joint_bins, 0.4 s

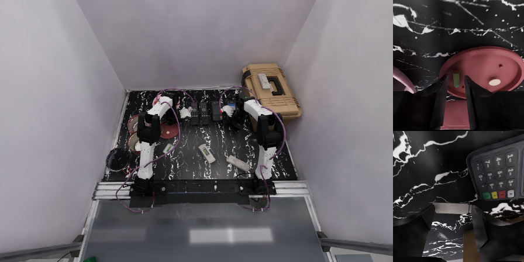R joints 9 118 90 -55 -11 -56, 395 -241 33, 8 19 -98, 92 -40 0, 61. L joints -16 134 113 -68 3 68, 432 205 26, 1 -6 -100, -99 -11 -1, 28. Camera -179 32 952, 50 0 -86, -1 -100 0

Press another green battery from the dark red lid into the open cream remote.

128 128 128 128 128 128 154 128 129 126 131 128 128 77
